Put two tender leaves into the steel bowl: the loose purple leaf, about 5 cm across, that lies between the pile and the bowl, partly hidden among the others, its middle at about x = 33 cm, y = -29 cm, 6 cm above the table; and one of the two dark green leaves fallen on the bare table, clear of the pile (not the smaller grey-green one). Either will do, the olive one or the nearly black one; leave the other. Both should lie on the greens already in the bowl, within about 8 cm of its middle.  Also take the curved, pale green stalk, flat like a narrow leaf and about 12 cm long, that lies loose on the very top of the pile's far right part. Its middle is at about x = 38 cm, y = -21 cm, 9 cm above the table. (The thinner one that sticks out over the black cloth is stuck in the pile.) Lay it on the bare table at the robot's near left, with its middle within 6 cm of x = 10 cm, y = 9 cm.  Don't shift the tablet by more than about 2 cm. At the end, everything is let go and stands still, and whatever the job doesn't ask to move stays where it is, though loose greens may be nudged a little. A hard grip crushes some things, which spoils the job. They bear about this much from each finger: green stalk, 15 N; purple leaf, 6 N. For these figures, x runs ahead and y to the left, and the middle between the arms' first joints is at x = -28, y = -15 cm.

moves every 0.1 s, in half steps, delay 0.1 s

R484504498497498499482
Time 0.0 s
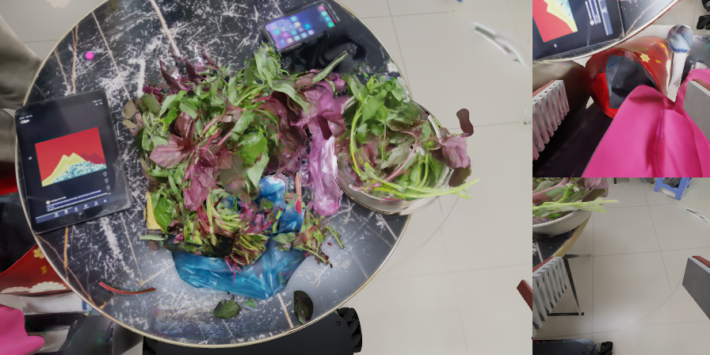C574 R602624249497563578600500504070e621604127 L397622259499595531507531405071e416484220

R479510496495496498482 L504502500
R447514493488492497491 L504502500
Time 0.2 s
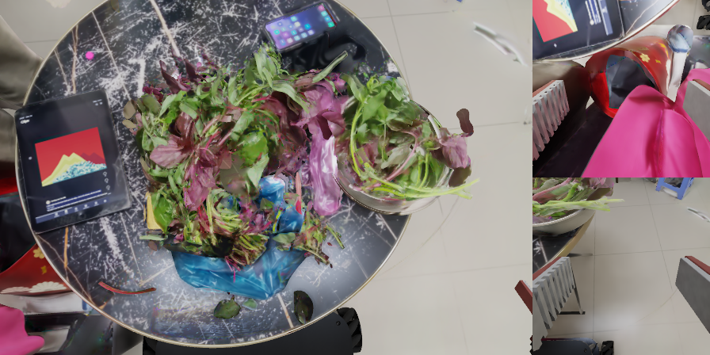C574 R600625249496563577600500505058e620605128 L397622259499595531507531405071e416484220

R418520493482488495500
R400522492480486494500
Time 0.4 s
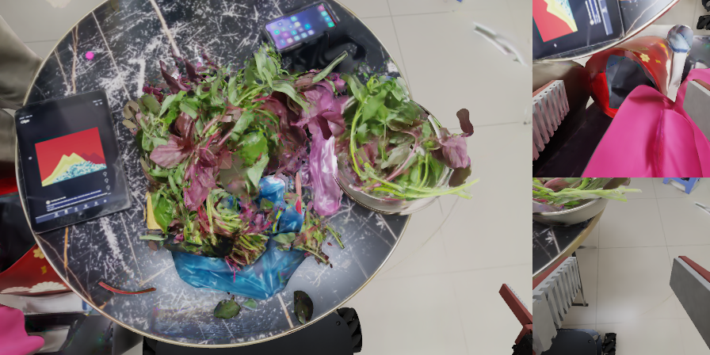C574 R592626248494568573600499510054e616609133 L397622259499595531507531405071e416484220

R388526491477484493500
R385526492478484495500
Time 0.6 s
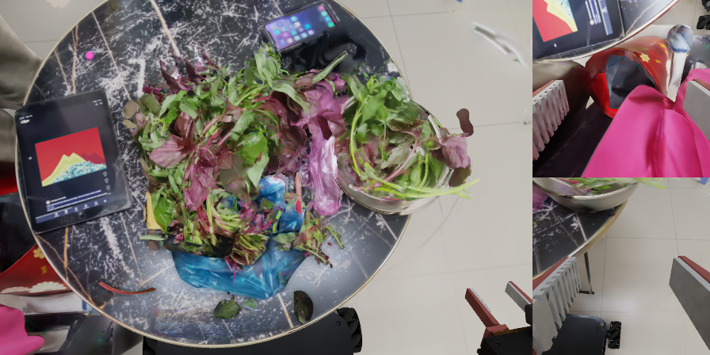C574 R579629246491574567599497516054e607614142 L397622259499595531507531405071e416484220

R385526492478484495500
R384526491476482495500
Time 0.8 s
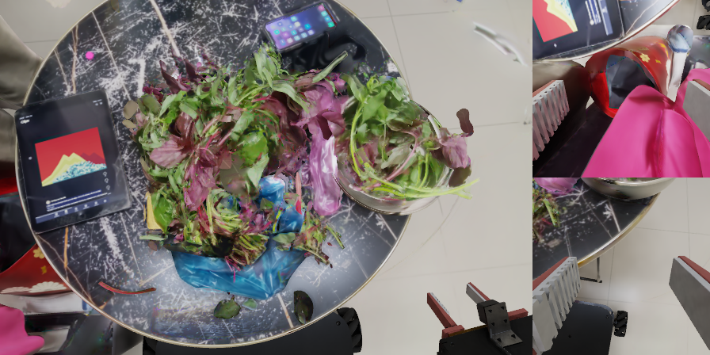C574 R566632245488579560597497524054e597617151 L397622259499595531507531405071e416484220

R381526490476482495500
R382526491477484493500
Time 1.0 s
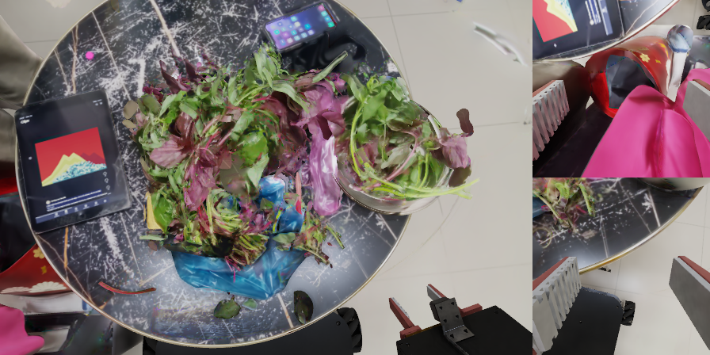C574 R553635244485585551595497531054e587618159 L397622259499595531507531405071e416484220

R384526491477484493500
R397524489480486494500
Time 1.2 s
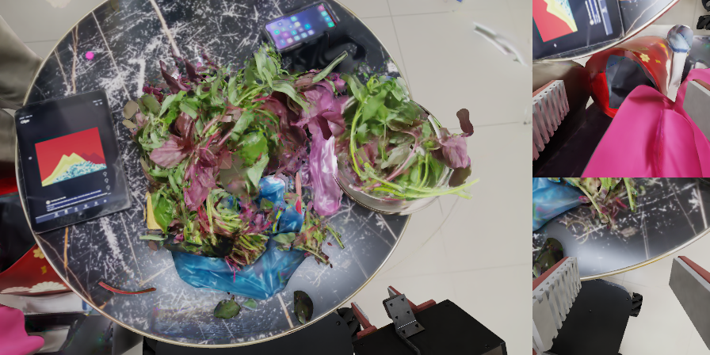C574 R539637243484589543592498538054e578617165 L397622259499595531507531405071e416484220

R406522490480486496500
R436516494486490498500
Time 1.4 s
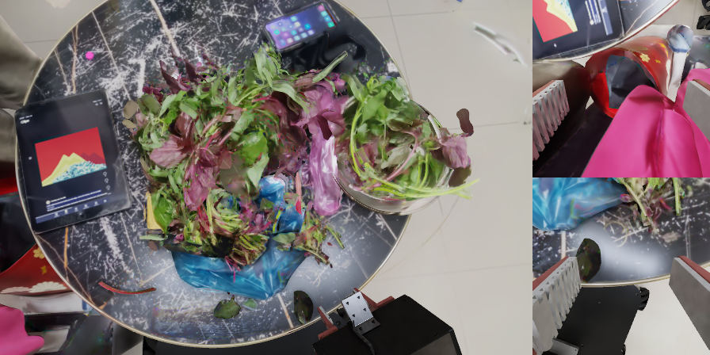C574 R528640242484592535590499544054e570615170 L397622259499595531507531405071e416484220

R466512498492496497500
R488508499
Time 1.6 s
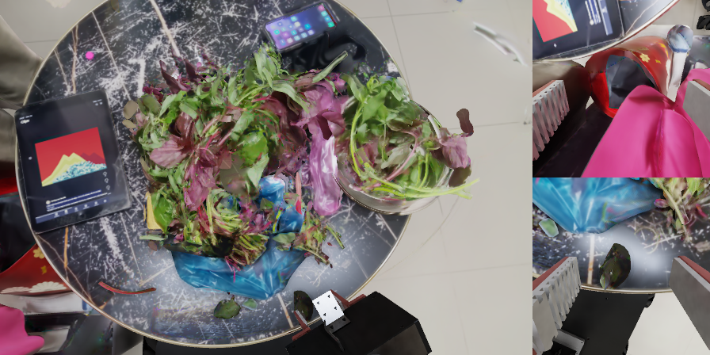C574 R521640241483594531588500547054e566613172 L397622259499595531507531405071e416484220

R502506499
R506506499
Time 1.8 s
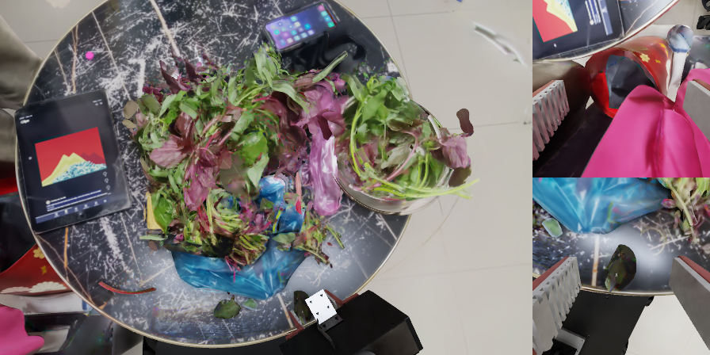C574 R520641241483594530588500548054e565612173 L397622259499595531507531405071e416484220

R506506499
R506506499
R506506499
R504504500
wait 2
R502508499496506500500
R501516497490514498500
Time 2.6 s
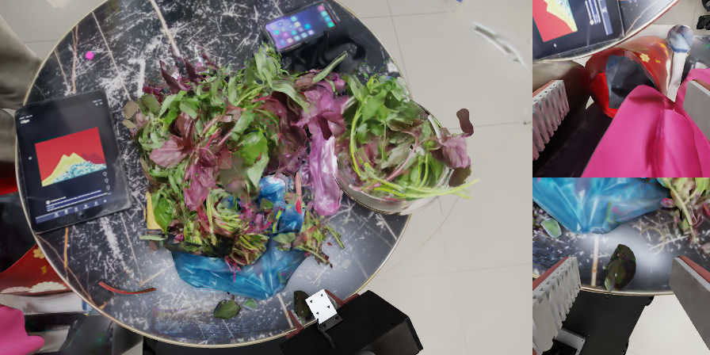C574 R520642241484594529588500547054e565612173 L397622259499595531507531405071e416484220

R499530494483528497500
R500544489478538495500
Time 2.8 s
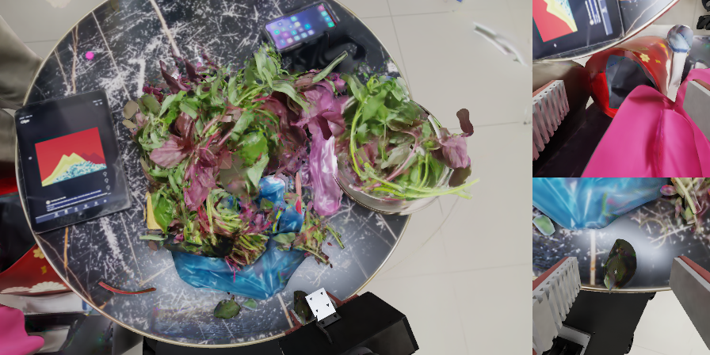C574 R520644240488596526592502539054e563611173 L397622259499595531507531405071e416484220

R498548490478534495500
R497550493480530496500
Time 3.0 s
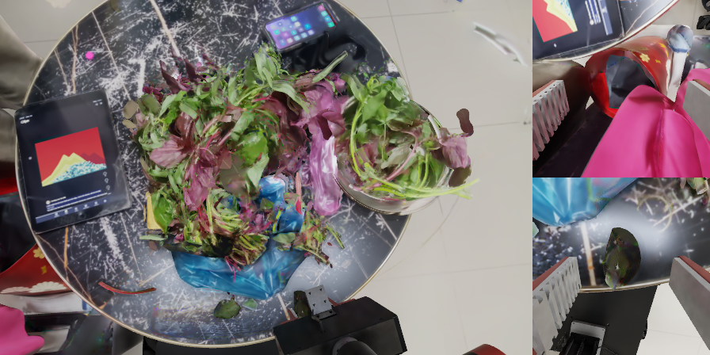C574 R520650239493598518597502525054e559610174 L397622259499595531507531405071e416484220

R499540498490518498500
R499532503
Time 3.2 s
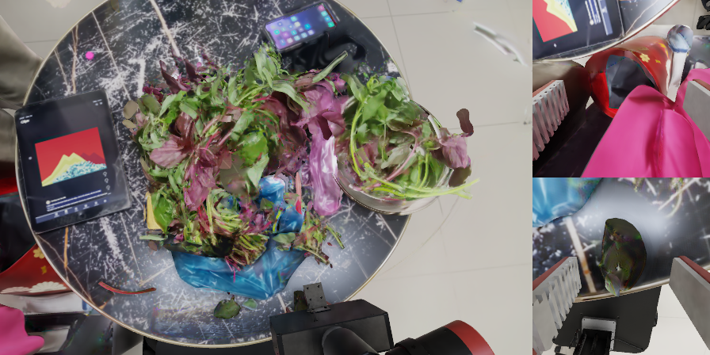C574 R520655239496599513599502515054e557608174 L397622259499595531507531405071e416484220

R499518503
R500504500
